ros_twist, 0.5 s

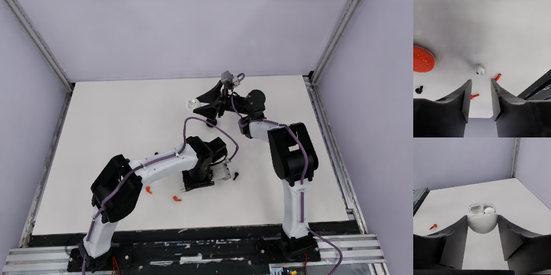R 459 -24 221, 13 98 17, 99 -12 -9, 49. L 231 22 45, -1 5 -100, -99 -17 0, 31. Camera -83 -31 918, 50 -2 -86, -4 -100 0

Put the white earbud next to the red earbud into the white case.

right_twist: {linear: {x: 0.000, y: 0.000, z: 0.000}, angular: {x: 0.00, y: 0.00, z: 0.00}}
right_gripper: {position: 0.007}
left_twist: {linear: {x: 0.008, y: 0.002, z: -0.035}, angular: {x: 0.01, y: 0.00, z: 0.07}}
left_gripper: {position: 0.031}
